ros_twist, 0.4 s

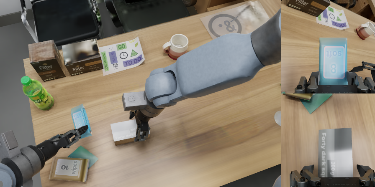R 376 0 59, 0 30 -95, 100 -9 -3, 84. L 396 160 159, 46 -62 -63, -19 -77 61, 51. Camera 119 51 899, 41 -13 -90, -30 -96 0

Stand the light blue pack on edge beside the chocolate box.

right_twist: {linear: {x: 0.004, y: 0.011, z: 0.132}, angular: {x: 0.10, y: 0.05, z: -0.15}}
right_gripper: {position: 0.084}
left_twist: {linear: {x: 0.000, y: 0.000, z: 0.000}, angular: {x: 0.00, y: 0.00, z: 0.00}}
left_gripper: {position: 0.039}
